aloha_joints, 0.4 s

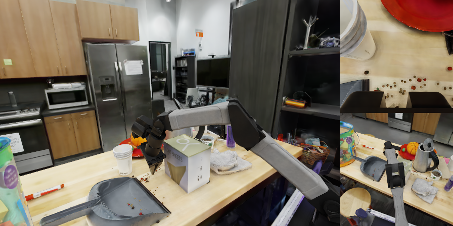R joints 27 141 129 -50 16 28, 507 231 34, 52 -4 -86, -8 -100 0, 5. Camera 5 548 449, 74 -62 -27, -65 -76 -4
[0.475, 2.466, 2.250, -0.877, 0.276, 0.493, 0.06]

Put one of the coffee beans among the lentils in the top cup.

[0.521, 2.307, 2.238, -0.723, 0.257, 0.331, 0.00]
